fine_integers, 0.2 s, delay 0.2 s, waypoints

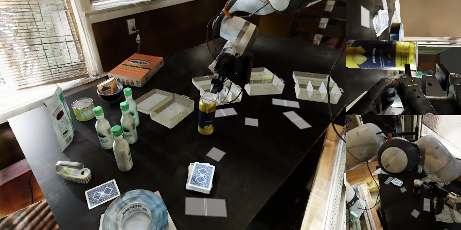R 492 -134 156, -18 97 -14, -3 14 99, 41. Camera 195 495 546, 49 -63 -60, -80 -60 -3
49245,-13354,15592,2127,-22777,-19680,4092

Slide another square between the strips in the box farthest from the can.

48492,-10547,15108,2077,-22814,-19677,4154
